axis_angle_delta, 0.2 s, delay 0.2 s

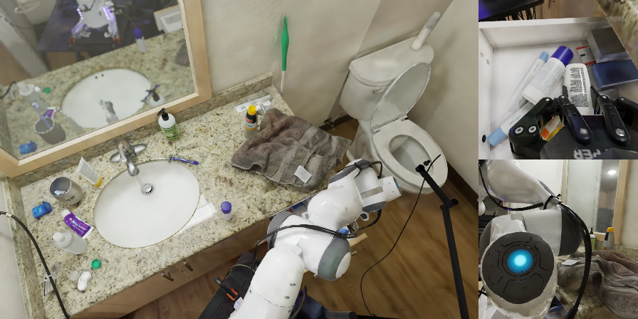R 568 31 -85, -48 51 -71, 64 76 12, 38. Camera 79 71 1151, 37 26 -89, 58 -81 0

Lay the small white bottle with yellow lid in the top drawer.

position: 0.3 0.8 -0.8; rotation: -0.04 0.73 -0.68 1.4; gripper: 0.0
